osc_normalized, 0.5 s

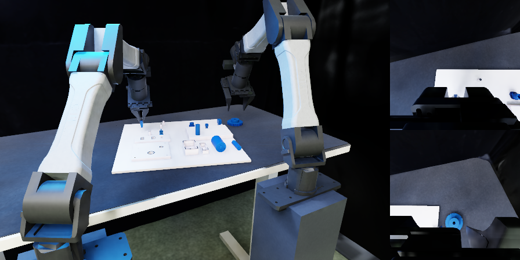R 455 -376 69, 53 -15 -83, -28 -96 0, 61. L 529 -14 53, 61 -17 -78, -28 -96 0, 7. Camera -364 195 344, 85 -40 -35, -43 -90 -1

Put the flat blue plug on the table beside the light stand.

[-0.067, 0.106, 0.044, -0.064, -0.228, 0.005, -0.63, -0.127, 0.379, 0.022, 0.002, 0.006, -0.029, 1.00]
